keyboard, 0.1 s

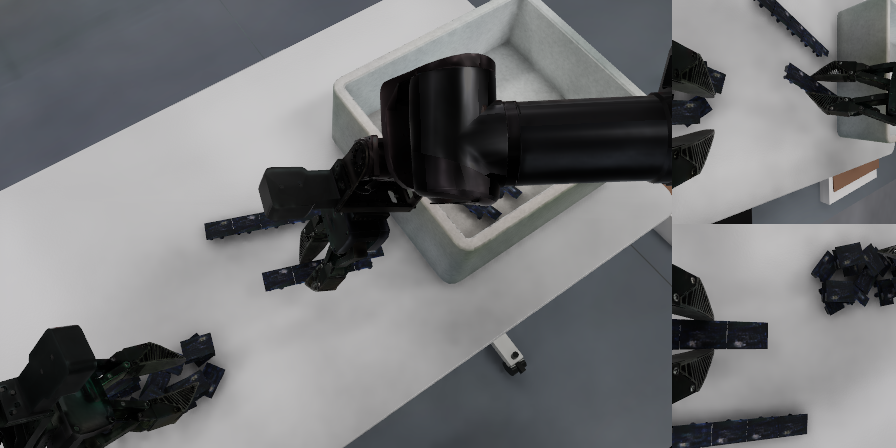R -35 772 327, -40 91 -11, -25 0 97, 26. L -179 738 180, 61 68 40, 55 0 -84, 32. Camera 834, 0 89 46, 100 0 0

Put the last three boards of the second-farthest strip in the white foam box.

R> r3 x26 L> x1
